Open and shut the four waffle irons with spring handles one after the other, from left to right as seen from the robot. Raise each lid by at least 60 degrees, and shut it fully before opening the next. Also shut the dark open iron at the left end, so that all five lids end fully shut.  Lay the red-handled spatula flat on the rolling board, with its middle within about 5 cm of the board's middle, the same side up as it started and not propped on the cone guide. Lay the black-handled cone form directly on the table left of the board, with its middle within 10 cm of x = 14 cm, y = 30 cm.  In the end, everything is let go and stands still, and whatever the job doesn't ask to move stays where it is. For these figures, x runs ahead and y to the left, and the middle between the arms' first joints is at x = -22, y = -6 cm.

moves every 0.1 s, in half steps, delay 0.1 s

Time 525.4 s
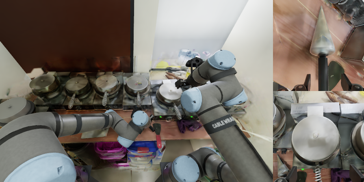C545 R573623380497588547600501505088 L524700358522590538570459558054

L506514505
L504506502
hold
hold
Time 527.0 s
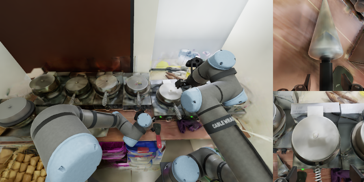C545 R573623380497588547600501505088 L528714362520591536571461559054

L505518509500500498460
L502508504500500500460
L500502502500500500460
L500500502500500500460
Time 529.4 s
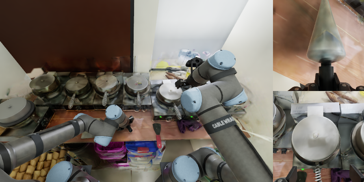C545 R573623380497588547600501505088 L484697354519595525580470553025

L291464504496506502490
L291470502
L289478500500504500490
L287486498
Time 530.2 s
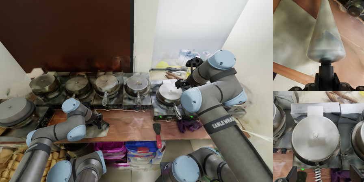C545 R573623380497588547600501505088 L433692355519596523581472551025

L289532476511494491490
L290540470513494489490
L298552467517494490490
L306564465521494488490
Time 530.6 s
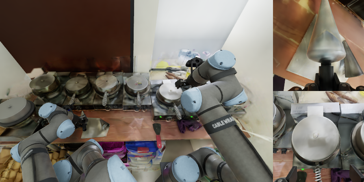C545 R573623380497588547600501505088 L407695353521594526579468551025

L350592474519496492490
L389614481515496493490
L440610492508498497490
L482600500502500500490
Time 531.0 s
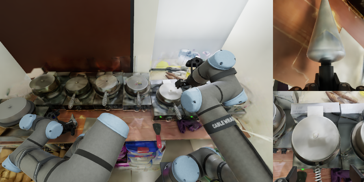C545 R573623380497588547600501505088 L387705349525591534577461550025

L502570502
L508544503
L508524501
L504512500
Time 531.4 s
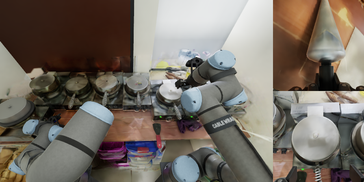C545 R573623380497588547600501505088 L386715350524591534577460550025

L502506500
hold
hold
hold
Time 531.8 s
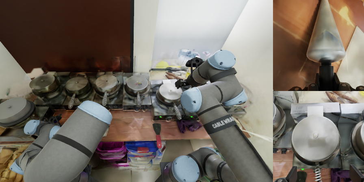C545 R573623380497588547600501505088 L386716350524591534577461550025

hold
hold
L500498500500500500531
L500498500500500500531
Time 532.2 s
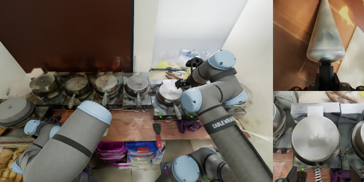C545 R573623380497588547600501505088 L386716350524591534577461550025

L498484498500500500531
L496472496500500500531
R496508496496500496480 L493436489500500500527
R495516491495502489480 L492404481500500500509
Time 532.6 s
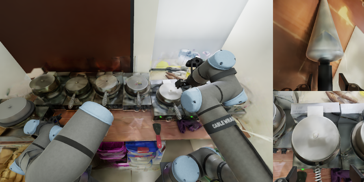C545 R573623380497588547600501505088 L386714349525591534577461550052

R488536481487504473480 L496366483499502506500
R483554470482506460490 L499338488497504512500
R472580457478506436491 L514316505495510530500
R465600446476506415500 L524300522494514544500
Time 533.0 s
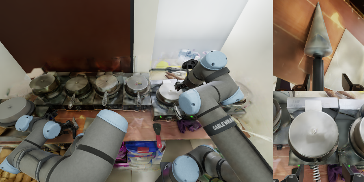C545 R572627378506590542600492504067 L385700348523591533578462550056

R460614436480504398500 L535292534497518554500
R459622430485502386500 L540286540498518560500
R461622426494500379500 L541300538503516557500
R463620422500498375500 L537318534503516553500
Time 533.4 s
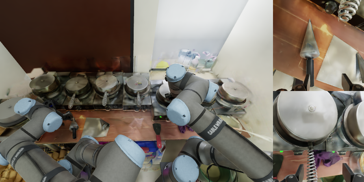C545 R567642370541586531589455504068 L388677351506595530587480545056

R471612423510496374500 L528356527504512541500
R477604423516492373500 L520392520503510530500
R502590436519492381500 L511430513502506520500
R523578446520492391500 L505458507501504512500
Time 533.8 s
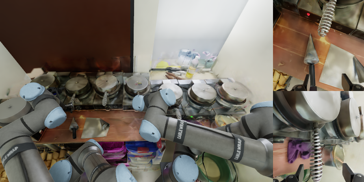C545 R563657360578554531555417504068 L392658354490595531592496539056

R560562480516492413500 L502478504501502506500
R589550511510494433500 L500488502
R591534537505498464476 L500494502
R585522554501500488476 L500496502
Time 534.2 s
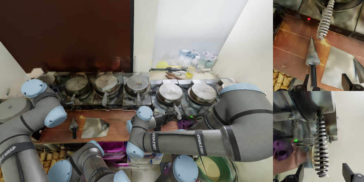C545 R568666357591518537520402499068 L393655355487594531592500538056

R560512546500502500476
R539506534
R522504518500500504487
R511502509
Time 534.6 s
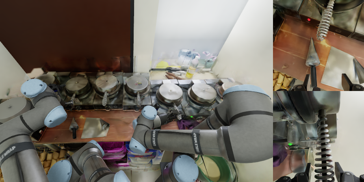C545 R576668362592515536516401499044 L393654355487594532592500538056

R506502505
hold
hold
hold
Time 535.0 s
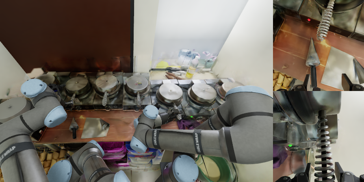C545 R577668363592516537517402499044 L393654355487594532592500538056

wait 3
R498486500496500500500
R498474502490500499500
R499438506478500500500
R501408510468502499500
R504364522452500497500
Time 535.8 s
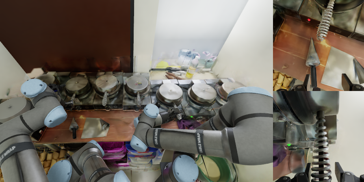C545 R577665363592517536517402503044 L393654355487594532592500538056

R505328535442500498500
R505306555432500497500
R505294573426500497500
R503294595424500497500
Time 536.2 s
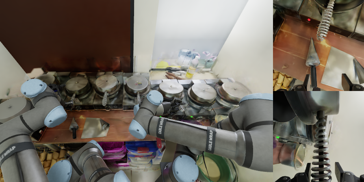C545 R577647367592524531517405525044 L393654355487594532592500538056

R503298613422498497500
R501310633420498496500
R500322649420498496500
R498340665420500496500
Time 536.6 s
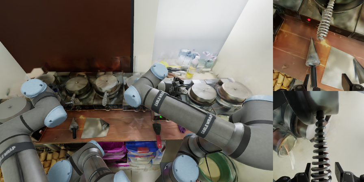C545 R577623380592531522515418554044 L393654355487594532592500538056

R497354675420500496500
R496380670426500497500
R494400662434500498500
R495428632448500497500
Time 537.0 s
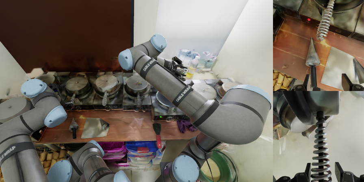C545 R576605399593535510514440578044 L393654355487594532592500538056

R494448606460500498500
R495470570474500498500
R496482544486500499500
R498492524492500499500
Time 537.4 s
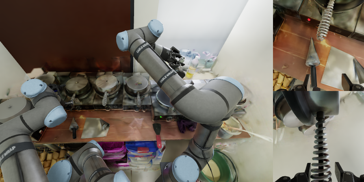C545 R575598413593536504514455588044 L393654355487594532592500538056

R499496512
R499498508
R500500504
hold
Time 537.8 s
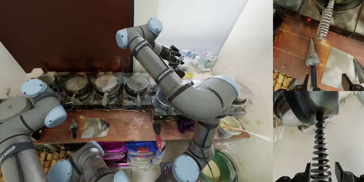C545 R575597415593536503514457589044 L393654355487594532592500538056

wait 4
R501504488506500501500
R502510476510500501500
R504528440524500502500
R507542410534500501500
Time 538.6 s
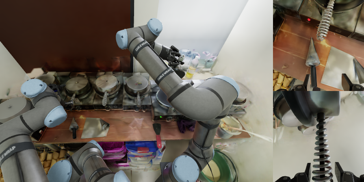C545 R575598414593536503514456589044 L393654355487594532592500538056

R510570372550500503500
R513596343562500504500
R514622329572500505500
R515642325578500505500
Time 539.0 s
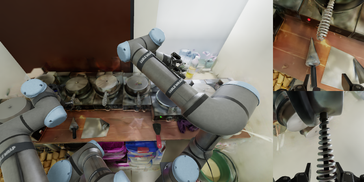C545 R576605401593535510514440579044 L393654355487594532592500538056

R516662333582500504500
R515674343584500504500
R514688359584500504500
R514698373584500504500
